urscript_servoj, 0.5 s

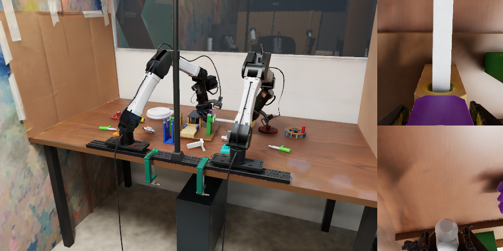R joints -7 123 91 -67 -29 80, 379 -216 70, -8 49 -87, -100 -2 9, 21. L joints -32 126 99 -56 12 55, 372 -15 69, 2 -23 -97, -100 -5 0, 46. Camera -982 -405 575, 88 32 -36, 34 -94 0
servoj([-0.1288, 2.1540, 1.5943, -1.1622, -0.5054, 1.3941]) # right
rq_move(199) # right
servoj([-0.5539, 2.1926, 1.7355, -0.9730, 0.2034, 0.9547]) # left
rq_move(131) # left

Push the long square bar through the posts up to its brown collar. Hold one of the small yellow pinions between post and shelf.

servoj([-0.1437, 2.1609, 1.6116, -1.1722, -0.5452, 1.3494]) # right
rq_move(255) # right
servoj([-0.5540, 2.1938, 1.7352, -0.9727, 0.2034, 0.9547]) # left
rq_move(255) # left
